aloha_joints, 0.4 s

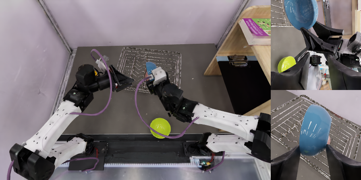R joints 56 71 43 20 36 -11, 301 -50 243, 93 35 -13, 37 -90 25, 51. L joints -22 60 49 -4 37 -63, 250 65 299, 49 -85 -20, -16 -32 93, 35. Camera -110 20 854, 49 3 -87, 0 -100 -4
[-0.391, 1.041, 0.857, -0.071, 0.641, -1.097, 0.39, 0.975, 1.234, 0.742, 0.351, 0.621, -0.190, 0.57]

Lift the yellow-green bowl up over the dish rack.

[-0.812, 1.008, 0.863, -0.320, 0.256, -0.705, 0.40, 0.762, 1.414, 0.988, 0.033, 0.437, -0.620, 0.10]
